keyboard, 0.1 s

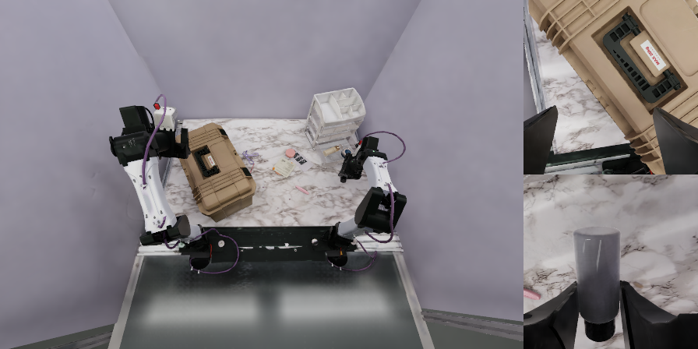R 414 842 481, 0 92 40, 94 14 -32, 34. L -305 582 437, 11 71 70, 99 0 -15, 86. Camera 953, 1 87 49, 100 -1 0

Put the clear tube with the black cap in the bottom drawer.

R> r5 w12 k1 e3 j2 x12
